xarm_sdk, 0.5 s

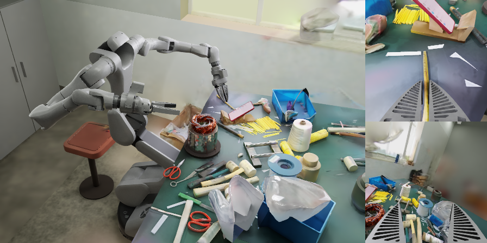R 427 -283 428, 89 42 -19, 46 -83 32, 119. L 460 539 19, 43 -38 -82, -66 -75 0, 14. Camera 899 -1457 1226, -29 77 -56, 94 35 0
right.set_servo_cartesian([426.6, -283.5, 427.6, 121.3, -68.2, 85.6])
right.set_gripper_position(842)
left.set_servo_cartesian([460.5, 539.1, 19.4, -180.0, -34.8, -41.5])
left.set_gripper_position(102)

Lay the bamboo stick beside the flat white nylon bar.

right.set_servo_cartesian([436.3, -213.6, 333.3, 126.9, -54.5, 95.2])
right.set_gripper_position(847)
left.set_gripper_position(0)
